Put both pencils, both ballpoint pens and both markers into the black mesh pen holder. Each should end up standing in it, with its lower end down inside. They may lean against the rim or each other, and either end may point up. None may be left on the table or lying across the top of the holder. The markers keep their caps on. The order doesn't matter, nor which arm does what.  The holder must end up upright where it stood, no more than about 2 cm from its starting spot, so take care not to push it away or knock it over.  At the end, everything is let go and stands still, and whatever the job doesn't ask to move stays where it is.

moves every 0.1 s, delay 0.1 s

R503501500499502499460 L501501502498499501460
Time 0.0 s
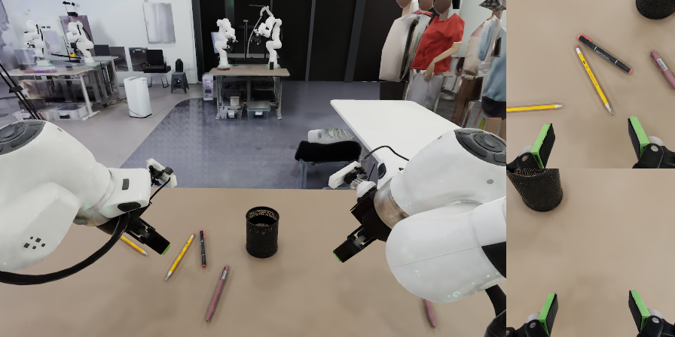C528 R553608365482587546578484560081e600494246 L447606369520587546582511443081e396496249

R506502500497504498460 L502501504496497502460
R513503499493509497460 L505502511490494506460
R517503499490512496462 L506503516485492508462
R525505498486516494472 L509504523479489510471
R529507498483520494481 L511504527476487510480
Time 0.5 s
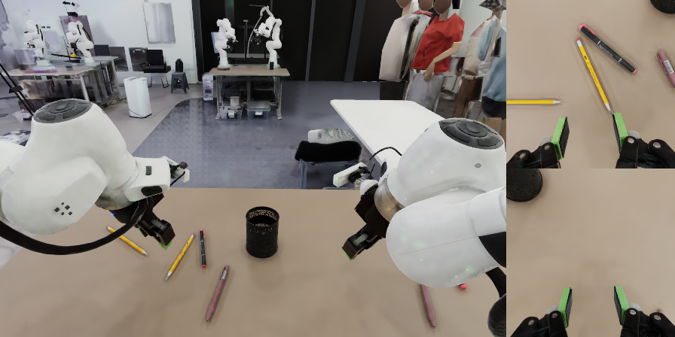C528 R560610364494594535587488547040e598494248 L449608373507596528587508451042e401498260

R531508499481521494490 L512506528473487510489
R530508500481521496500 L512506528473487509500
R530508499480521498500 L511509526473488508500
R531508498480520499500 L513511526473488507500
R531508499480520501500 L512513523476490504500
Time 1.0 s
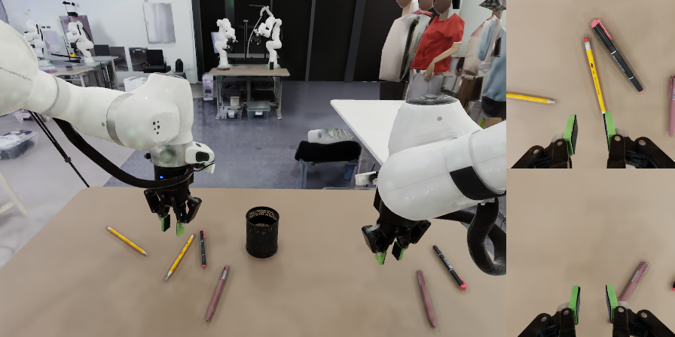C528 R577614362507600499599493514030e597495259 L454614385491597480595503470031e411510292

R530508499480520502500 L510514521479492503500
R529507499481519504500 L506512514487495502500
R528506499481519505500 L505509509493497501500
R523505499485516505500 L503502502
R518504500487512505500
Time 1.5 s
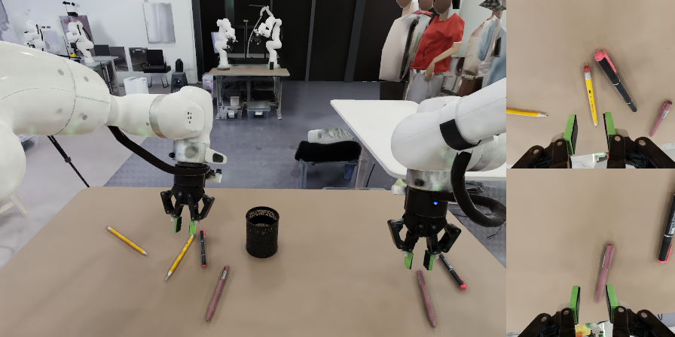C528 R592618361494594465598499480030e600499276 L457620391491590458598500478031e418529313

R510502500492508503500
R507501500495505502500
R502500501
hold
hold
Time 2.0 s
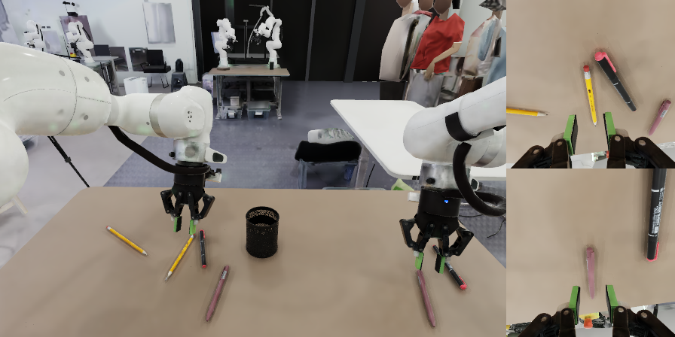C528 R596619361488590459596500472030e602502283 L457620391491590458598500479031e418530313

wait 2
R499505499 L500506499
R499511499 L500512498
R499519498 L500520498
R499522498 L500524498
R499519498 L500520498
R499515499 L501516498
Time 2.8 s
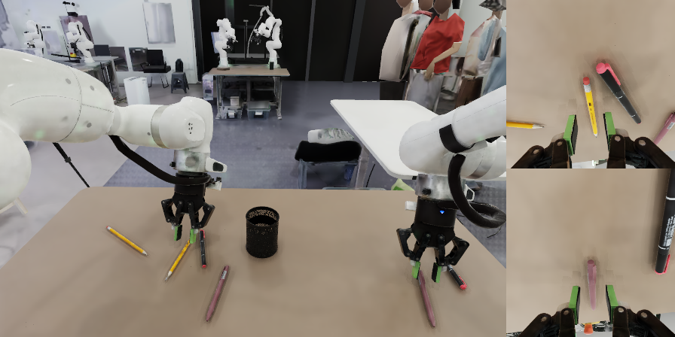C528 R595626360488590458596500472030e602503285 L457627390491590458598500479031e418530313

R500509500 L501509500
R500506499 L500507500
R500502500 L500504500
hold
hold
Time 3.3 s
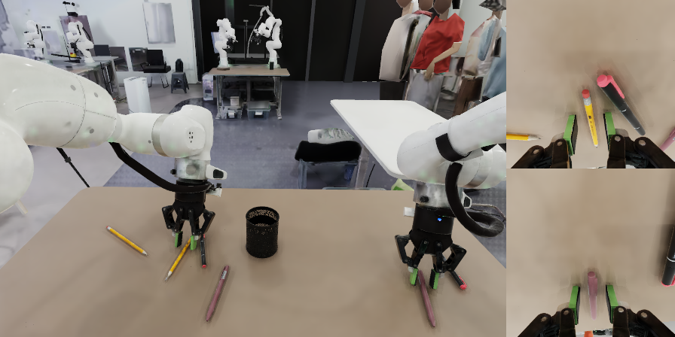C528 R595630360488590458596500472030e602504287 L457631389491590458598500479031e418531314

hold
R500500500500500500470 L500500500500501500469
R500499500500500500470 L500500500500501500469
R500499500500500500473 L500499500500500500472
R500499500500500500482 L500499500500500500481
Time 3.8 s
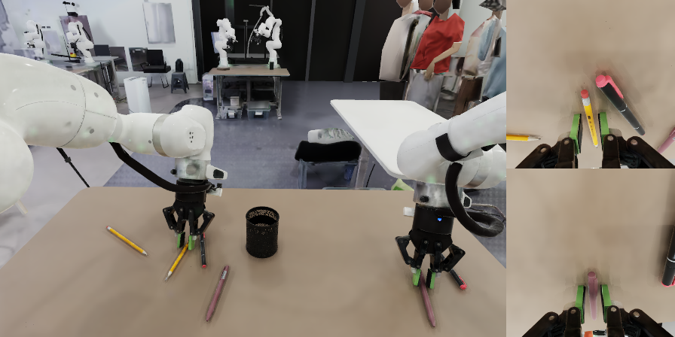C528 R595630360488590458596500472010e602504287 L457631390491590458598500478011e418531314

R500499499500500500490 L500500500500500500490
R500499499500500500490 L500499500500500500494
R500493500500500500490 L500494500500500500494
R499486500 L500488500501500500494
R491471502505500499490 L503475499505499499494
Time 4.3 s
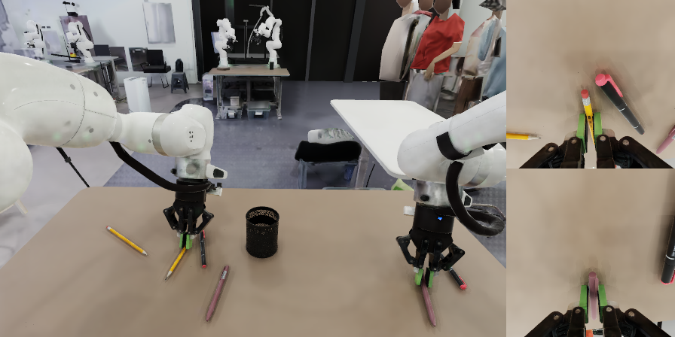C528 R595627360488590459596500472010e602502283 L457629390491591459598500478006e417527311

R484461504509499497490 L506466498508498499494
R470456507517498495490 L511458495516497497494
R462458509522497493490 L514457494521496496494
R456466511525497492490 L515461492525496495494
R456470510525497492490 L514465491525496496494
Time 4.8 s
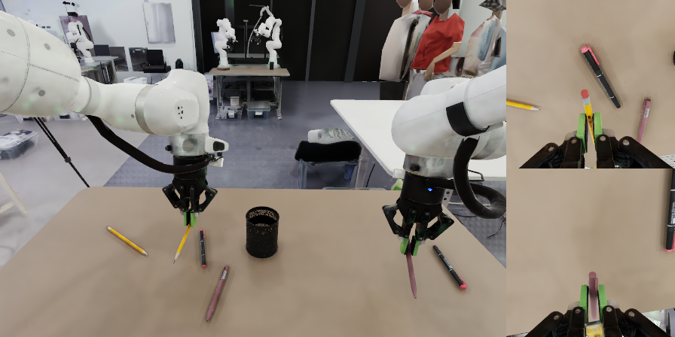C528 R581608364496599484597500476010e598496266 L463610389497598483599500483006e414513297

R462478511522498494490 L516470494527495496494
R470482509519498495490 L516471493527495497494
R482488507513499497490 L516471494527496497494
R488492504508499498490 L516470494527496497494
R497498502503500499490 L516470495527495498494
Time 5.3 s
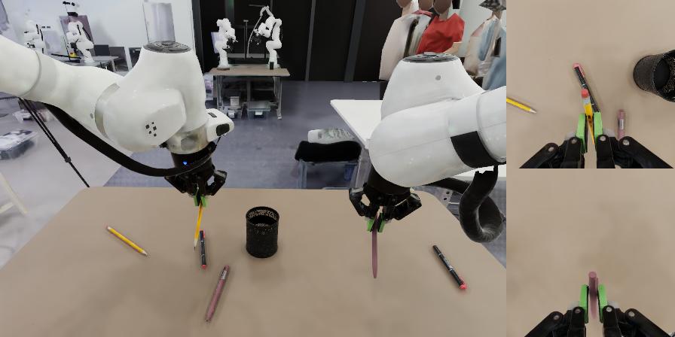C528 R564597369504598517598499480010e596494250 L473590386503594535600500491006e407499269

R499500502 L516469495527495499494
L515469496526495499494
L514469497526495499494
L511474497523496500494
L511478497519496500494
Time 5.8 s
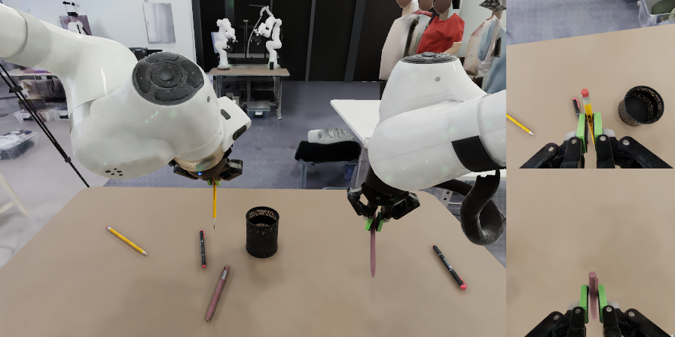C528 R564597369504598518598499480010e596494249 L481574383501568573600500499006e404496257

L506487500512497500494
L503490501508498500494
L500495501503499500494
L499497501
hold
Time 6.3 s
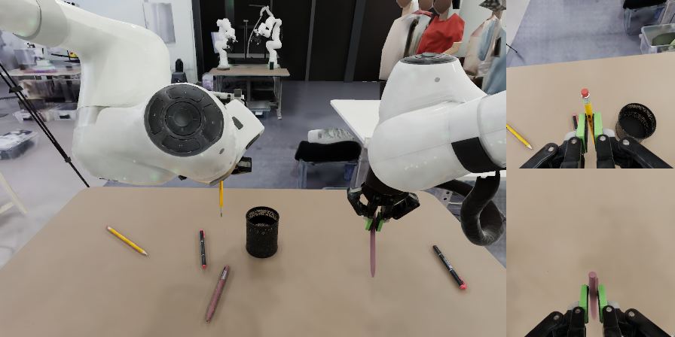C528 R564597369505598518598499480010e596494249 L483571383499559581600500502006e405496255

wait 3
L505499504
L510498508
L524498519
L533498526
L540500531
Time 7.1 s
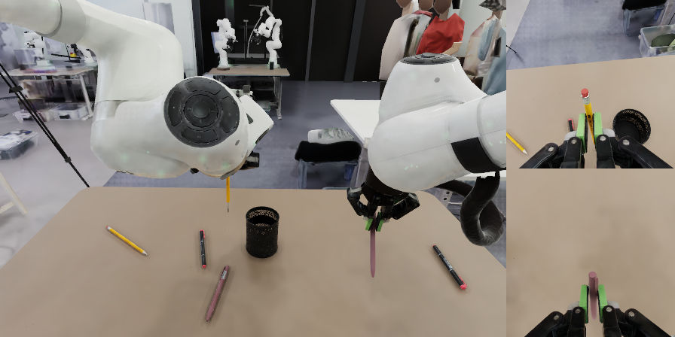C528 R564597369505598518598499480010e596494249 L490570389499559581600500502007e408498262

L541502531
L534514525
L527524518
L514540506
L507546500
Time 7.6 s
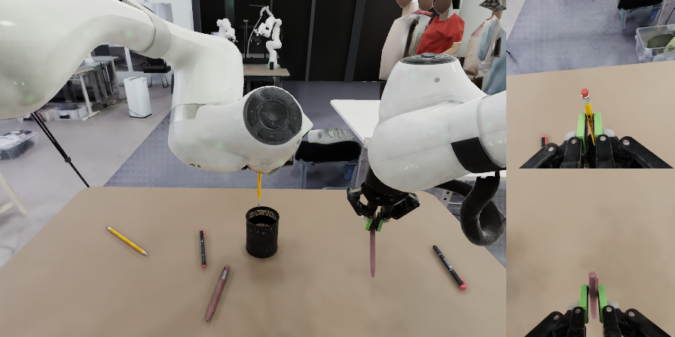C528 R564597369505598519598499480010e596494249 L505579399498560580600501502007e417504280

L501546496
L501541496
L501530497
L501526497
L501517498
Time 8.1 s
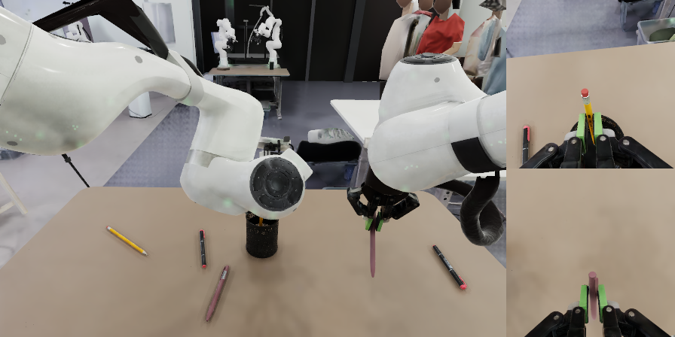C528 R564597369505598519598499480010e596494249 L506599397498559580600501502007e421508286

L501511499
L501504500
hold
hold
hold
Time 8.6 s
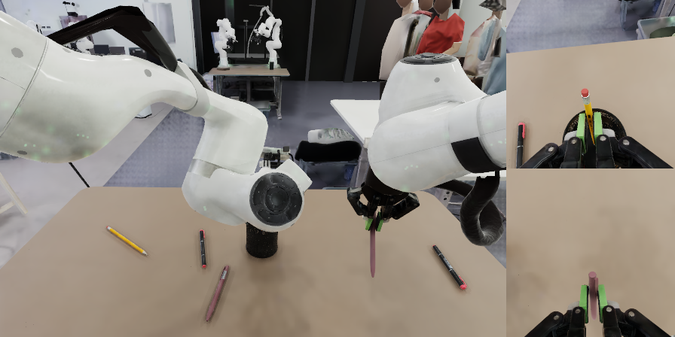C528 R564597369505598519598499480010e596494249 L506602396498559581600501502007e422509287

L500500500500500499525
L500500500500500499525
L500497495500501500524
L500493490500500500515
L495485480496499500506
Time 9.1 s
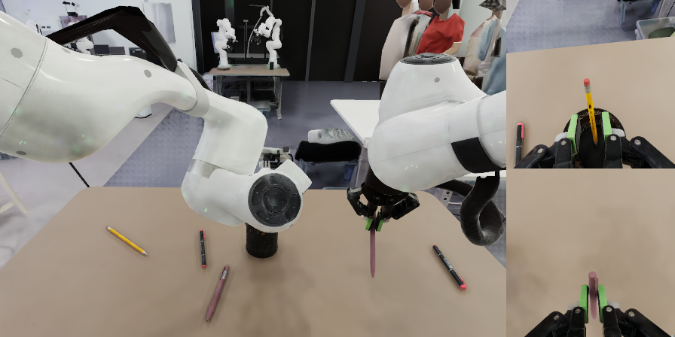C528 R564597369505598519598499480010e596494249 L506601395499559581600500501028e421508286

L491481473492498500500
R496497501502499500491 L484485476486498500500
R492494503505499499490 L480493484481498500500
R480486505511499498490 L474504496475497499500
R473481506516498496490 L472507503472496498500
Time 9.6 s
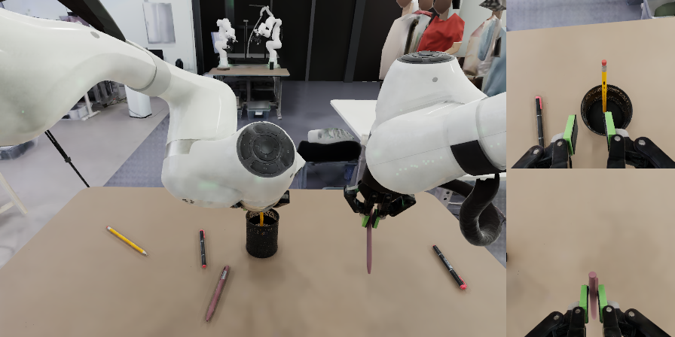C528 R560594371506596526598499481010e594494247 L498596386496578563600500506031e416503279

R462474508522497495490 L472511507471496498500
R459472511525497495490 L475513511471497498500
R456470513527497496490 L477516513471497497500
R457470513527497496490 L476515514471497496500
R463474512524497496490 L475515514471497495500
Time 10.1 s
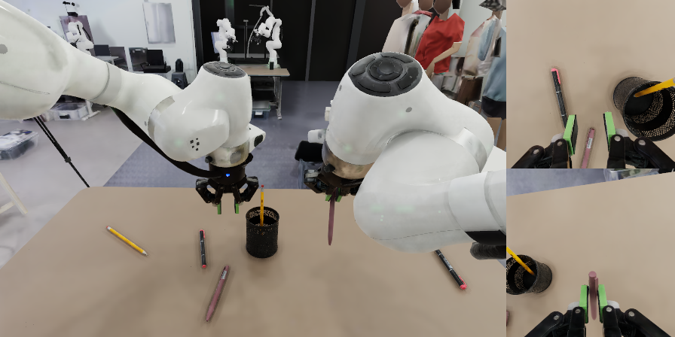C528 R538579377509576565599499487010e589495240 L482604392497599516599501514031e413509290

R468477510520498497490 L476515513471497495500
R480485508513499498491 L477518513472497495500
R488490505508499499490 L477519513473497495500
R496496502503500500490 L482519510478497495500
R499497501 L485518509482498496500
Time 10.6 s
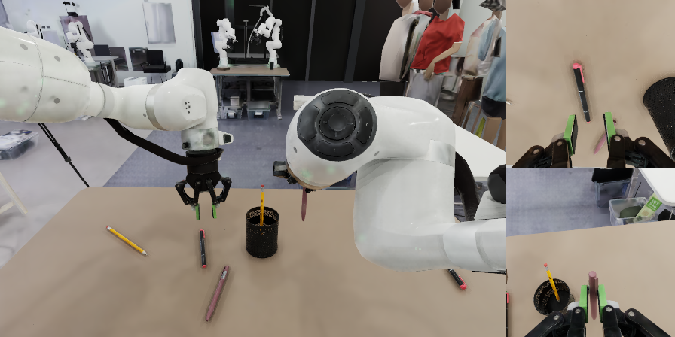C528 R528572381509560579599499489010e582497238 L468615397505595469598501520031e412526311

L493513504489499497500
L497508502493499498500
L500502501497500499500
hold
L502498500
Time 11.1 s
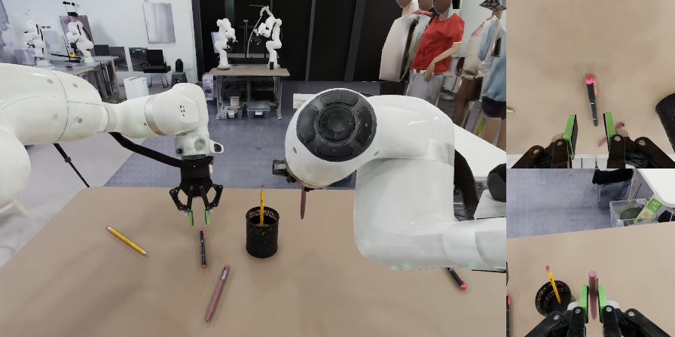C528 R528572381510560580599499489010e581497238 L466619398508591458598501521031e412538320

hold
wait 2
R496500504 L500505500
R492499508 L500511500
R481498521 L501520500
R473497531 L502523501
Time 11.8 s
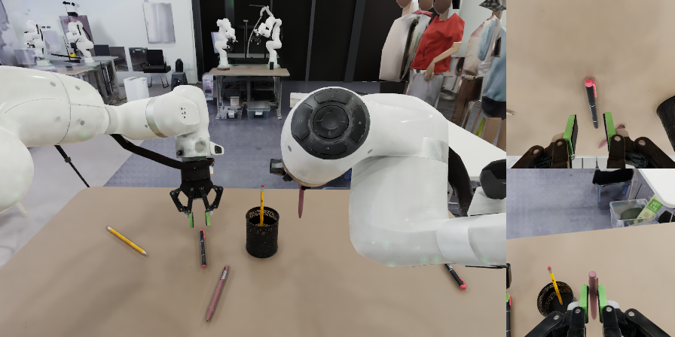C528 R525572383510560580599498489010e583497245 L466623398508590458598501521031e413539320

R467500537 L501520501
R467503536 L501515501
R473515527 L501509500
R480525520 L501507500
R490540507 L500504501
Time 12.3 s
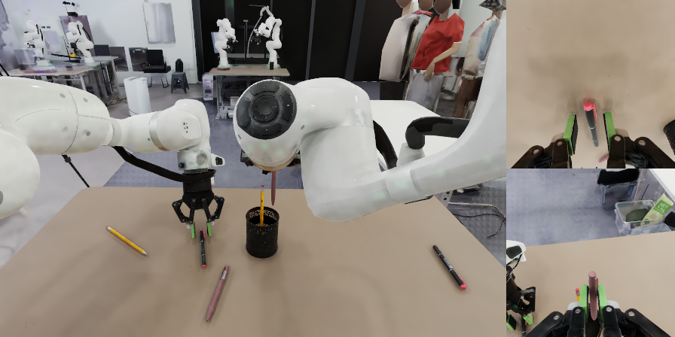C528 R511578398510561579599498489010e591499274 L466630398508590458598501521031e413541321

R495545499 L500502501
R500544495
R501540496
R501530499
R500525499
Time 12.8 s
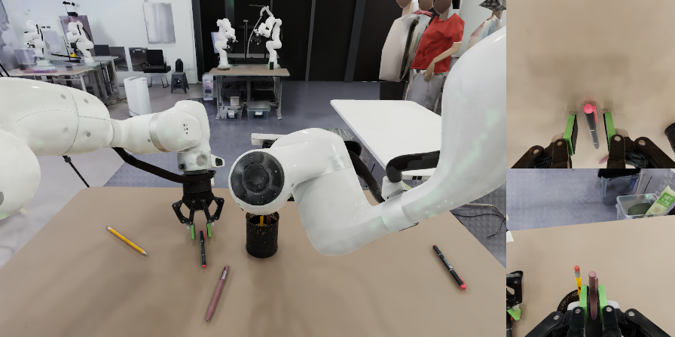C528 R511599396510560579599498489010e593504287 L466630398508590458598501521031e413541321

R499515499
R499510499
R500504501
R500502502
hold
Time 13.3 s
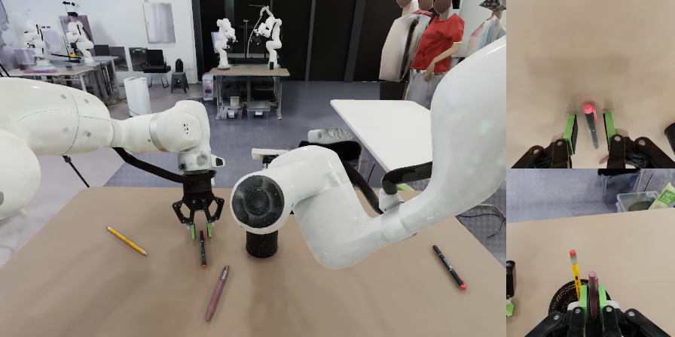C528 R511604395510560579599498489010e593506290 L466630398508590458598501521031e413541321

hold
hold
hold
hold
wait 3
R500500500500500500521 L500500500500500500469
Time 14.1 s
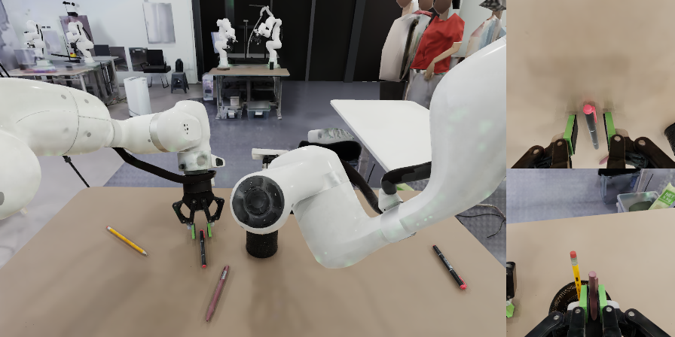C528 R511604395510560579599499489010e593506290 L466630399508590458598501521031e413541321

R500500499500500500522 L500499500500500500469
R500496494500500500521 L500499500500500500472
R499492489500500500512 L500499500500500500481
R504483476498500500500 L500499499500500500490
R509478467496500500500 L500499499500500500490
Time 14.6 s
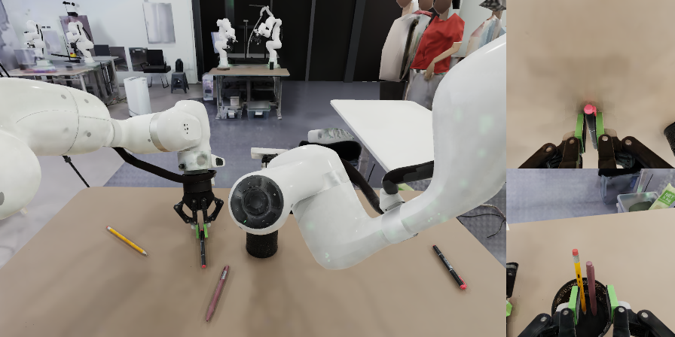C528 R510601392509560579599499489031e591504283 L466630399508590458598501521010e413540321

R524481467490500501500 L500494499500500500490
R533487473486500501500 L500488499
R544499486482499502500 L501474498505501501490
R531501494488499502500 L502480499505501500490
R533507497486499502500 L502476496507502501490
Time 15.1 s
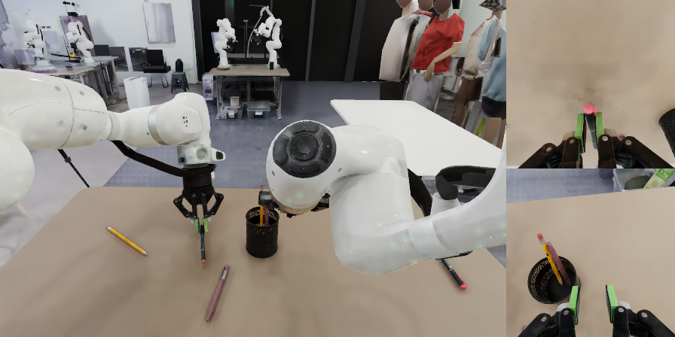C528 R526595381508576565599499489031e586496258 L467622398507593463598500520010e413536318

R524504498489499501500 L501490498504501500490
R538505500485499502500 L504477496512503502490
R526503499490499501500 L503483496510502502490
R540508500484499502500 L506472492515504502490
R549509501480499502500 L506472493520505502490
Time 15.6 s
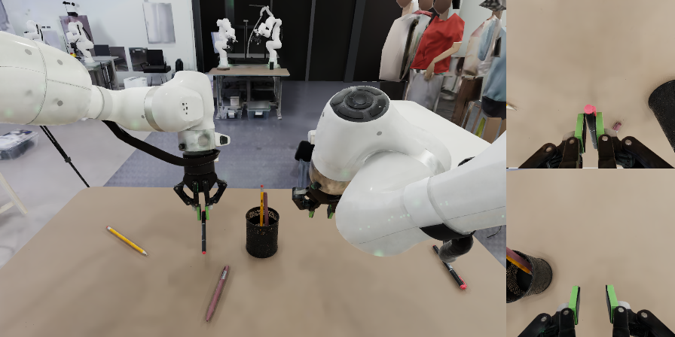C528 R542598381506588546600498490031e589496258 L469612397503597478599500515010e412520305

R563511503475499503500 L509465492527506502490
R561509506476498503500 L510465484527506502490
R557510503476498503500 L508472490527506501490
R558508504476499503500 L507475493527506500490
R559508505476499503500 L508472490527506500490
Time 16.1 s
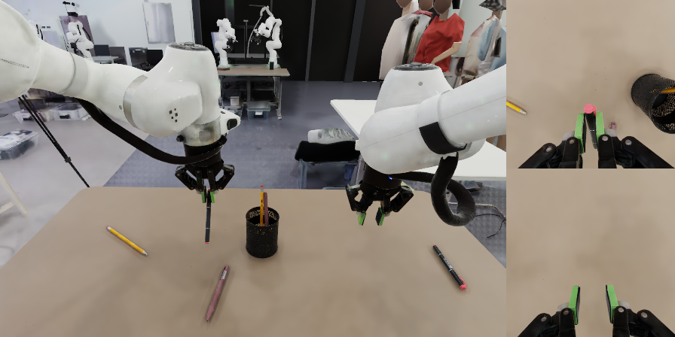C528 R575604382502600504600499492031e597498270 L475594394501597526600498502010e409503281

R558509505475499503500 L509470490527506499490
R559509505476499503500 L508471491527506498490
R559512505477499502500 L508472492526506497490
R557515504477498502500 L507471492526506497490
R547518503481498501500 L506475493522505497490
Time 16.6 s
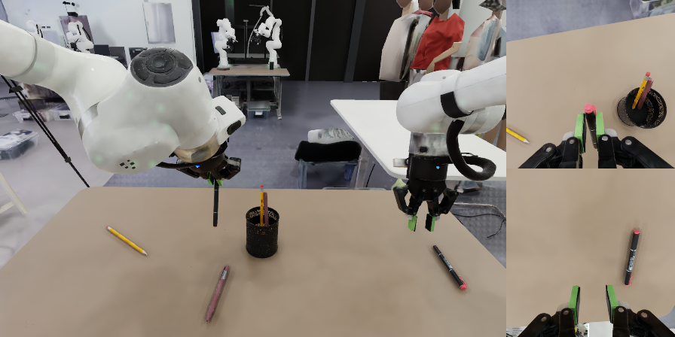C528 R603610382498594465600500494031e608507292 L480580390508577564599497490010e406497263

R538518504484499501500 L505481494518503497490
R523512501491499501500 L503488497511502497490
R514507501494500501500 L502491498508501498490
R505502501 L499497499503501499490
L499498500
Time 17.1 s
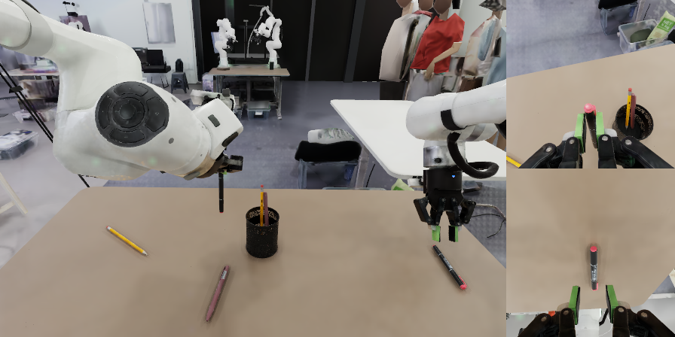C528 R618618383497584445600500495031e615521307 L482572388515559580599497484010e406496256

hold
hold
hold
hold
hold
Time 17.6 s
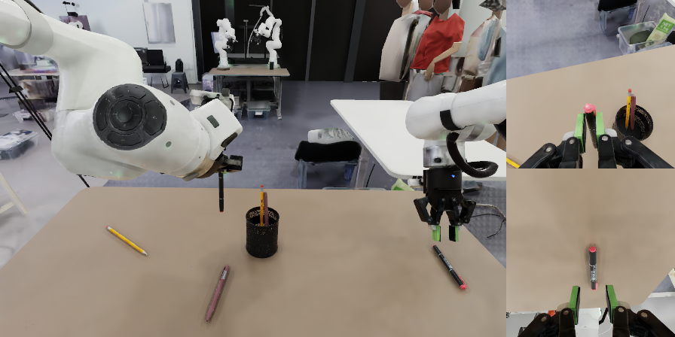C528 R618618383497584446600500495031e615522308 L482572388515559580599497484010e406496256

hold
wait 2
R500506499 L504500502
R500512499 L509499505
R501520500 L523498514
R501523501 L534498521
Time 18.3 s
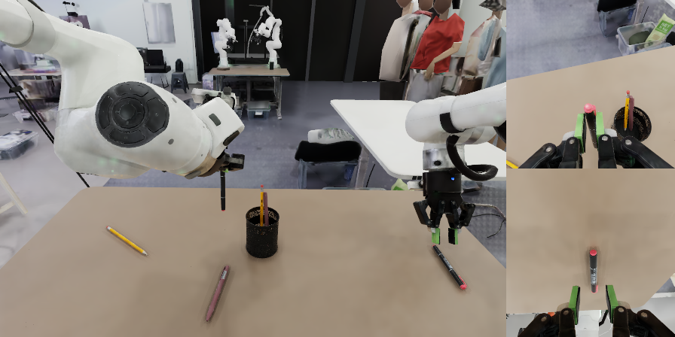C528 R618622382497584446600500495031e615522308 L485571389515559580599496484010e407497260

R501520501 L540502525
R501516501 L539506524
R501509501 L530518518
R501507501 L523527512
R501503501 L510541503
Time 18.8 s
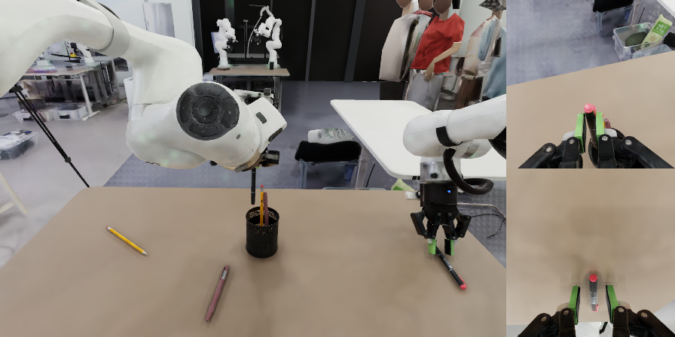C528 R618629382497584446600501495031e616524310 L502578399515559579599497484010e411501276

R501502501 L504545498
L499544495
L499538496
L499528498
L500524498
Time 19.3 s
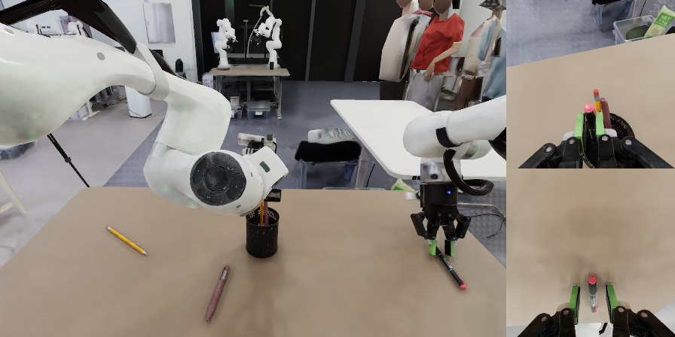C528 R618629382497584446600500495031e616524310 L502599397515559579599497484010e413505285

L500514499
L501508500
L501503501
L501502501
hold
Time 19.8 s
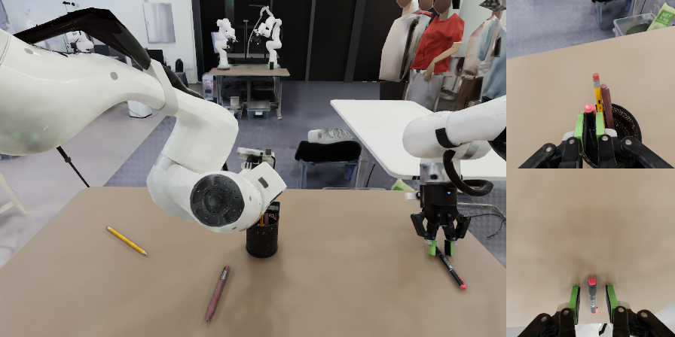C528 R618629383497584446600500495031e616524310 L502603396515559579599497484010e414506287

hold
hold
hold
hold
hold
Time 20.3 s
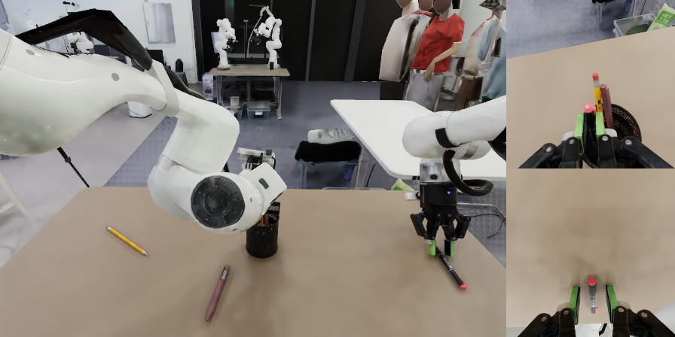C528 R618629383497584446600500495031e616524310 L502603396515559579599497484010e414507287

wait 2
R500499500500501500469 L500500500500500500521
R500499500500501500469 L500500500500500500521
R499499500500500500473 L499496495500500500520
R499499499500500500482 L498492490500499500512
R499499500500500500490 L489484477497497501500
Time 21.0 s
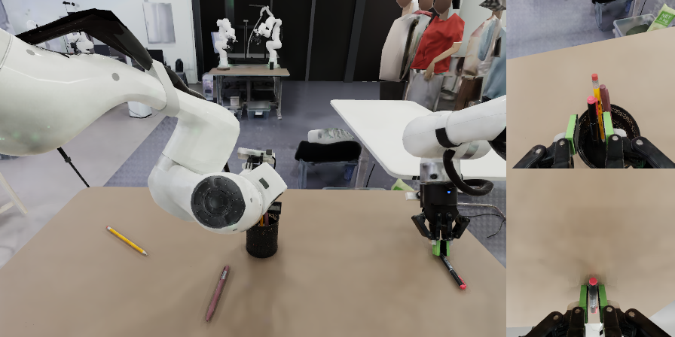C528 R618629383497584446600500495010e616524310 L502602396515559580599496484029e414506285

R500499499500500500490 L482479469495496501500
R500493499501500500490 L469481471490493502500
R499487500 L461488479486490502500
R491473500504500500490 L453501492480486502500
R483465499506500500490 L451506500478484500500
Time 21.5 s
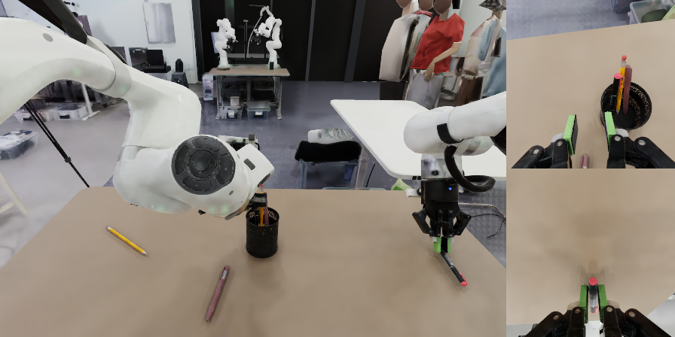C528 R617624383497585448600500494010e614519305 L486595384502573568600497501031e409499271

R466460498514501499490 L451511505477484499500
R454462497519501498490 L452510508477484498500
R446470495522501498490 L453510509478484496500
R445474495523501498490 L455511510478484494500
R446478498524501498490 L455512511479485493500
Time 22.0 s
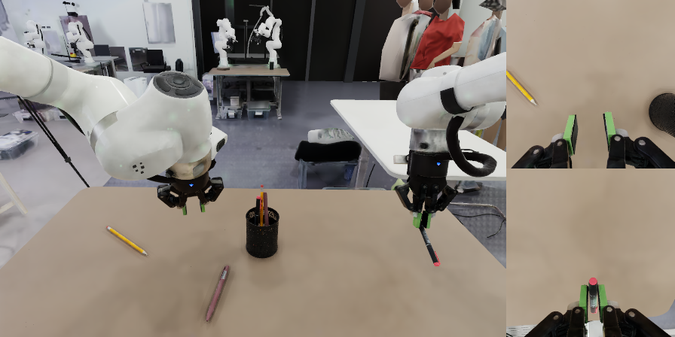C528 R597606383499597474600500494010e605504287 L463600388490592537595498530031e407499272

R445478497524501498490 L455511511479485492500
R443476497523501498490 L457509511479484490500
R445476498523501498490 L456509511480484489500
R446476499523501498490 L456510511481484487500
R446476499524501497490 L457511511482484486500
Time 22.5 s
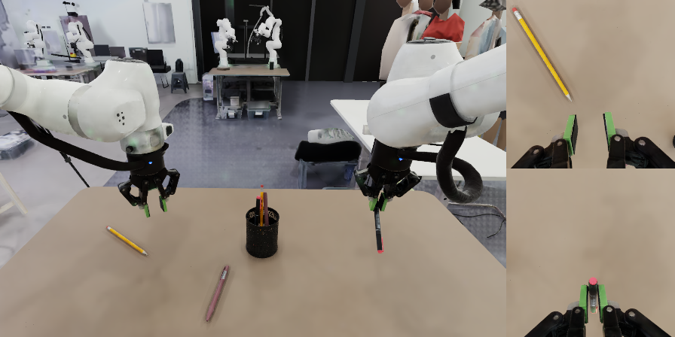C528 R565591383502598520600500492010e593495259 L436607393503600496579500561031e401505287

R447476498524502497490 L457515511484485485500
R447475499524502497490 L458517511485485485500
R447475499523501497490 L466519507488487487500
R448475500523501497490 L472518506491490488500
R456479501520501497490 L485513503495494492500
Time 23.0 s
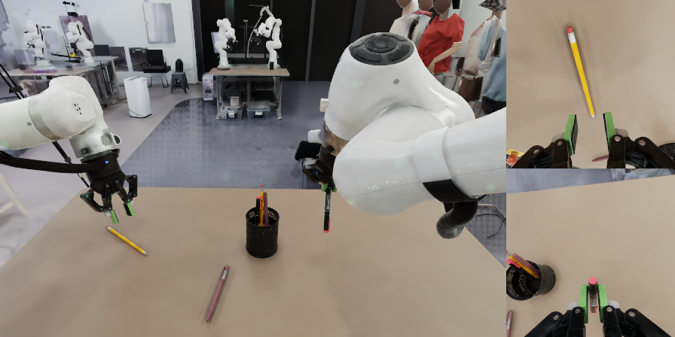C528 R536578382507581558599499490010e587495245 L415617397530593476560501580031e393513300

R463482501517501497490 L491509501497496495500
R477488502511501499490 L499502501
R485492502507501499490 L502499501
R495497501 L501498500
R497498501
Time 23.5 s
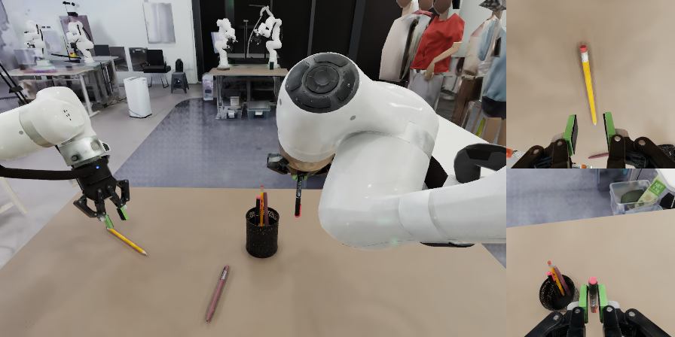C528 R525572382510569572599498488010e581497242 L413619398534591475558501582031e390515303

hold
hold
hold
hold
R496500504 L500506500
R492499507 L500512500
